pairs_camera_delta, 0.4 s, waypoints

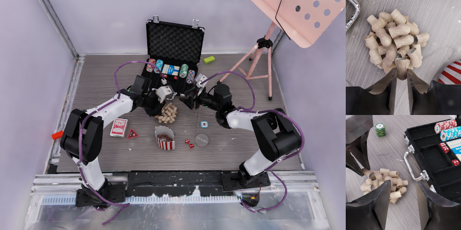R 50 -87 956, -84 -39 37, 52 -74 41, 38. L -63 -19 1003, 61 13 78, 44 77 -46, 16. Camera 955, 0 -47 -88

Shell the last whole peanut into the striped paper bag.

R: position x=+15 y=+5 z=-11 rotation rx=-0.2 ry=-0.6 rz=-2.2 grip=-1 | L: position x=+0 y=-5 z=+4 rotation rx=+1.4 ry=-1.2 rz=-1.3 grip=-4
